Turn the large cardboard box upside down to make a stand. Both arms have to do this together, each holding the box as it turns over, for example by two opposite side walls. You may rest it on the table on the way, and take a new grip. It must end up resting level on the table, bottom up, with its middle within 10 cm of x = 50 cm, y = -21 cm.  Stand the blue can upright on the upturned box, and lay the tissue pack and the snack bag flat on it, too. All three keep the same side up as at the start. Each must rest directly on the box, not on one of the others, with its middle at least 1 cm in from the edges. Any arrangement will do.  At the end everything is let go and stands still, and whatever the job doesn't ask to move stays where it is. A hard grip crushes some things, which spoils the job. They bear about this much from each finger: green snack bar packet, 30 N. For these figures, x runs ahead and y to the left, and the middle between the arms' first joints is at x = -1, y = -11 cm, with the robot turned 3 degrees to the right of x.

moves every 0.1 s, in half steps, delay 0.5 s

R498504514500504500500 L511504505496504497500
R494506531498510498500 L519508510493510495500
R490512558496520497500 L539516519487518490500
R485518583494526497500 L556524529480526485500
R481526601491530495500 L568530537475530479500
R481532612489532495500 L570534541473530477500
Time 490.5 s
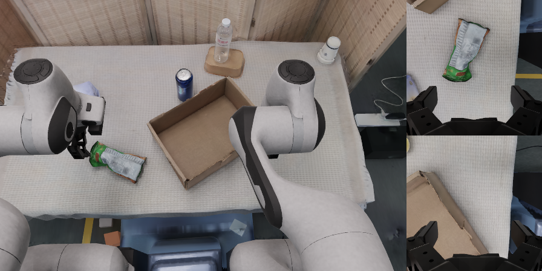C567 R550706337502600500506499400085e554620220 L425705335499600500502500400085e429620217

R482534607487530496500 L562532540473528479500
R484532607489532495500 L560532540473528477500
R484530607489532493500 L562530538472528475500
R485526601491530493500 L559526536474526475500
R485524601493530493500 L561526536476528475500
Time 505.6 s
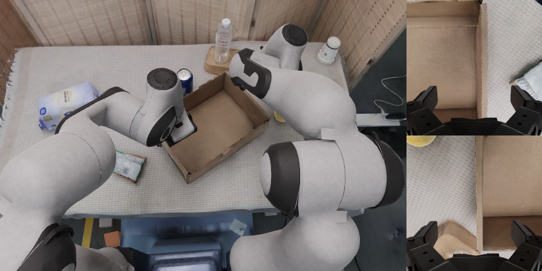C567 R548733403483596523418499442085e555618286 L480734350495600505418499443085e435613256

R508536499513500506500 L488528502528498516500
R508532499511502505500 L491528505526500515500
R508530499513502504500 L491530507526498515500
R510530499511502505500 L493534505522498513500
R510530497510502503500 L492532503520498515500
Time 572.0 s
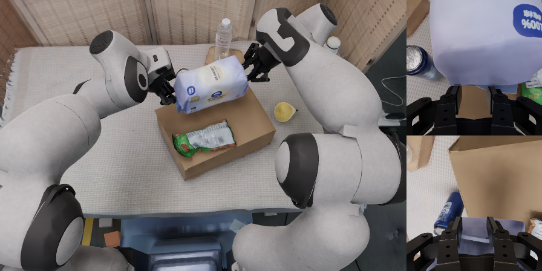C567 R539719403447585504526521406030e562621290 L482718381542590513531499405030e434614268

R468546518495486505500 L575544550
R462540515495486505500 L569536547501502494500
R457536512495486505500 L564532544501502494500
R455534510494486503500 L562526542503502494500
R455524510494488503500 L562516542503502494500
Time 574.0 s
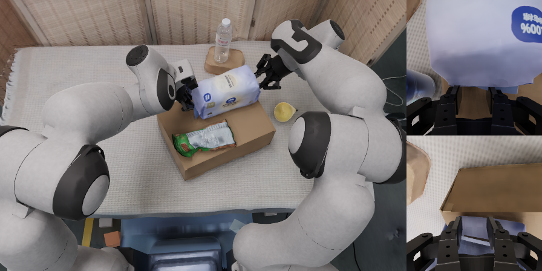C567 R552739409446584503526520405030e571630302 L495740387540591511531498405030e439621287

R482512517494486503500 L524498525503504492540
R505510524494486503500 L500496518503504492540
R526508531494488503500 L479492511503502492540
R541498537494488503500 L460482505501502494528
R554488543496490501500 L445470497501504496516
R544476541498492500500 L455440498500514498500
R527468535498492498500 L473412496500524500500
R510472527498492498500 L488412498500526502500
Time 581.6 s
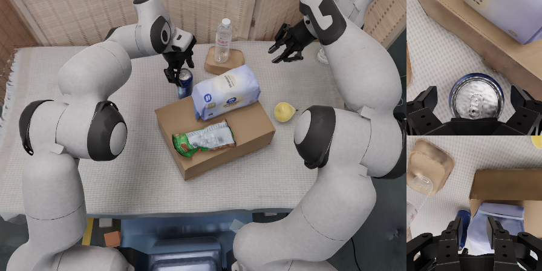C567 R564716420445584498531518407030e575635307 L490745416534592483458499409085e438647317

L504524512
L504520512
L504516512
L504514512
L504512512
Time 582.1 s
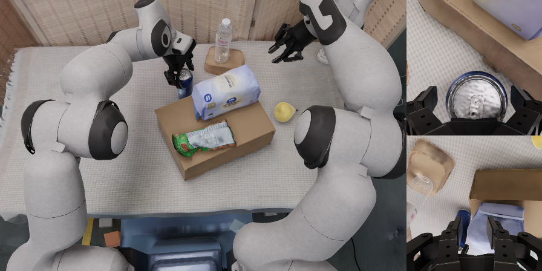C567 R564716420445584498531518407030e575635307 L490748416534592483458499409085e438648318

L505508509
L505504509
L505500509
L505496507
L504496503
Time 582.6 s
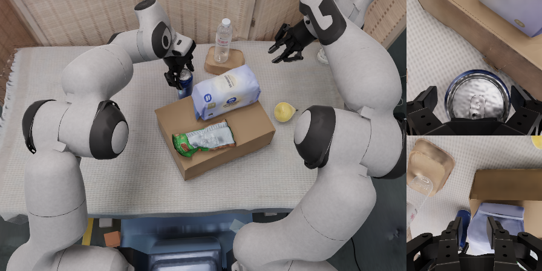C567 R564716420445584498531518407030e575635307 L490750416534592484458500409085e438649318

L504498499
L503498496
L503498496
L501498496
L501498496
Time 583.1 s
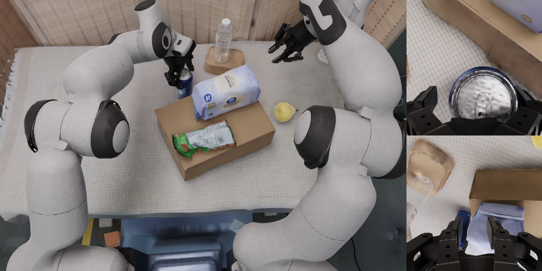C567 R564716420445584498532518407030e575635307 L490751418535592484458501409085e438650319

hold
hold
hold
hold
L498500498500498500460
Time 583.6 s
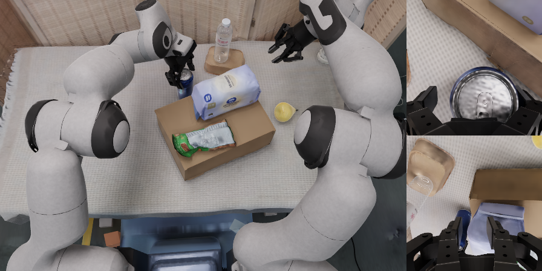C567 R564716420445583498531518407030e575635307 L490751418535592484457501410085e438650319

L498500498500498500460
L498500500500498500460
L498500500500498500460
L498500500500498500460
L498500500500498500460
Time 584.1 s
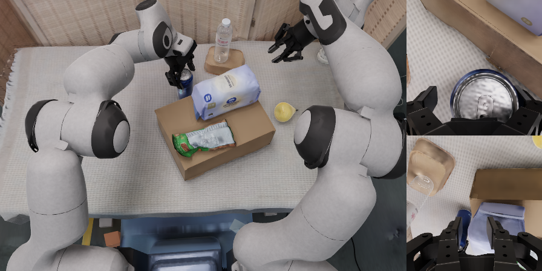C567 R564715420445583498531518407030e575635307 L491751417535592484457500410082e438650319

L498500500500498500460
hold
hold
hold
hold
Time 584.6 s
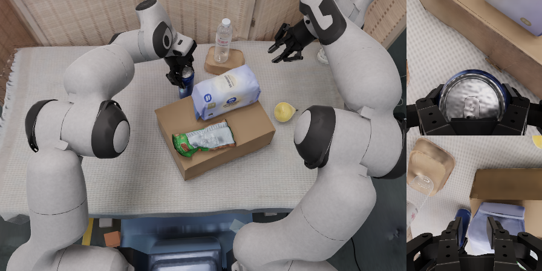C567 R564715420445583498531518407030e575635307 L491751417535592483457500410063e438650319

L498482500
L498464500
L496430501500498500490
L498398500500496500490
L500356498500494500490
L499326494500490498490
L499358490500494498490
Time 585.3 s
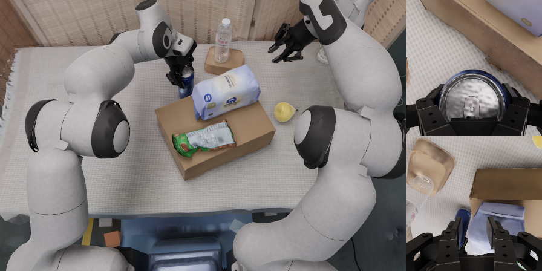C567 R564715420445583498531518407030e575635307 L490751417535592484458500409063e438650319

L496356488500490498490
L494356489498486498490
L491346495498480498490
L488332500498476498490
L481328478497474496490
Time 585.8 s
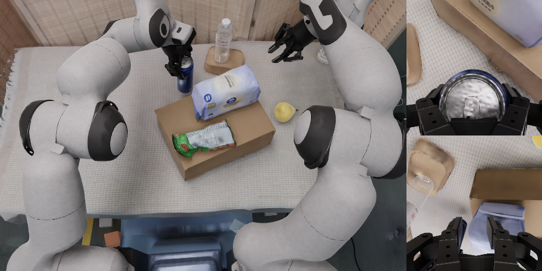C567 R564715420445583498531518407030e575635307 L490736419535593486462500407063e438646316

L474332455497472496490
L473348421497470496490
L471362391498470498490
L475380362498468500490
L482420379498478500490
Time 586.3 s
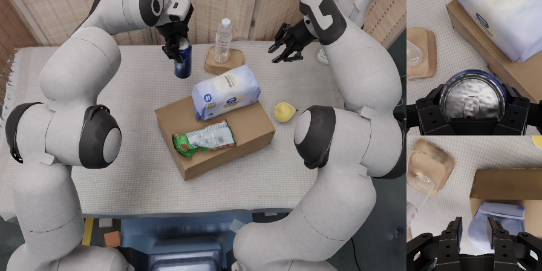C567 R564715420445583498531518407030e575635307 L488709420536593491476500403063e437636308

L483428371500478500490
L486454379502478500490
L488470381502476498490
L491482386504478497490
L491516402504478499490
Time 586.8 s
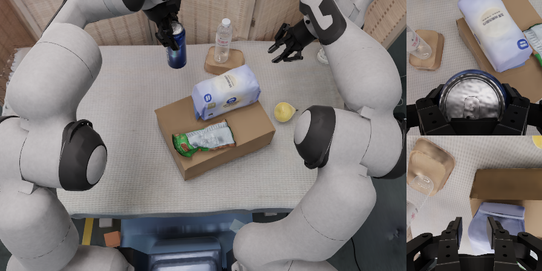C567 R564715420445583498531518407030e575635307 L484685408538592497495499400063e435625293

L494546422504480499490
L497572436504480499490
L504560453504486499490
L507564463504488499490
L510564470504490499490
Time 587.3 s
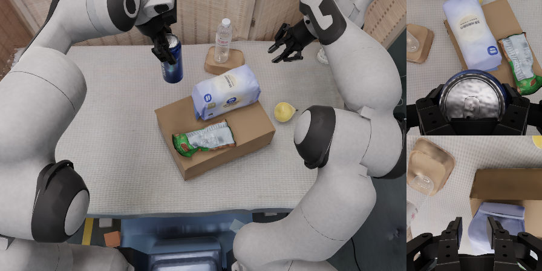C567 R564716420445583498531518407030e575635307 L483680390538592501508498400063e433616274

L511570474506488499490
L511552476506492499490
L511556478504492499490
L511556480504494499490
L512556486506494499490
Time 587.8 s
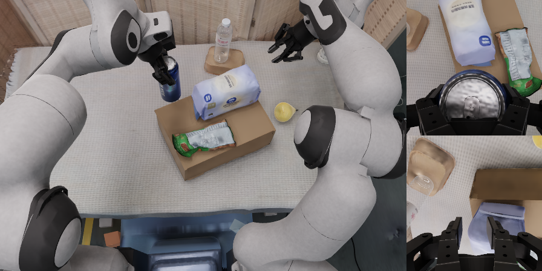C567 R564716420445583498531518407030e575635307 L481693384538593504518497402063e433614265

L513544490504496499490
L515540494
L516534498
L516530502
L516526502506502499490
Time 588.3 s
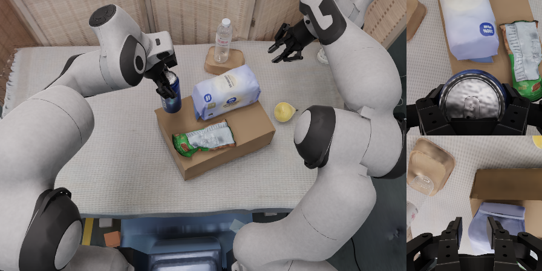C567 R564716420445583498531518407030e575635307 L481707381537593507524497403063e433614265

L516522502506502499490
L516516502506504499490
L516514500506504499490
L516512502506506499490
L516506502506506497490
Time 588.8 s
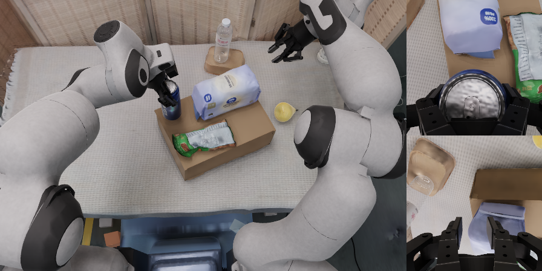C567 R564716420445583498531518407030e575635307 L480716380537593508528497404063e434614267

L516506502506506497490
L516504502506506499490
L514504502506506499490
L514504502506506499490
L514504502506506499490
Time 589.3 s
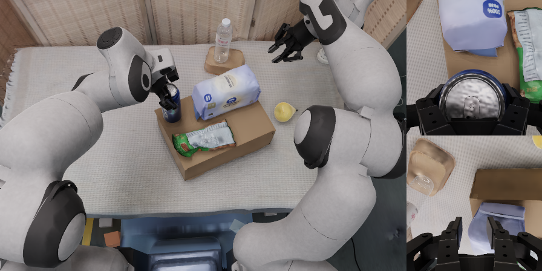C567 R564716420445583498531518407030e575635307 L480721380536593508529497404063e434614268

L514504502506506499490
L514504502506506499490
L514504500504506499490
L510504501
L506504499
L502504500
hold
